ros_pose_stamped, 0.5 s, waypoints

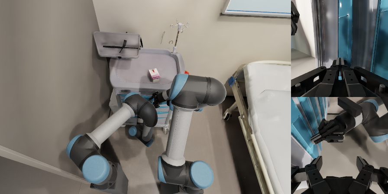R 550 -5 -43, 1 72 -70, -100 1 -1, 70. L 632 64 -145, 77 -1 64, 64 -1 -77, 1. Camera -119 31 1008, 57 0 -82, 4 -100 3
right_pose: {position: {x: 0.5501, y: -0.0047, z: -0.0428}, orientation: {x: -0.649, y: 0.654, z: 0.271, w: 0.279}}
right_gripper: {position: 0.0698}
left_pose: {position: {x: 0.6321, y: 0.0638, z: -0.1454}, orientation: {x: -0.298, y: 0.300, z: -0.644, w: 0.638}}
left_gripper: {position: 0.0014}

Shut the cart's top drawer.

right_pose: {position: {x: 0.5500, y: -0.0046, z: -0.0428}, orientation: {x: -0.649, y: 0.654, z: 0.271, w: 0.279}}
right_gripper: {position: 0.0699}
left_pose: {position: {x: 0.5995, y: 0.0652, z: -0.1129}, orientation: {x: -0.287, y: 0.286, z: -0.650, w: 0.644}}
left_gripper: {position: 0.0427}
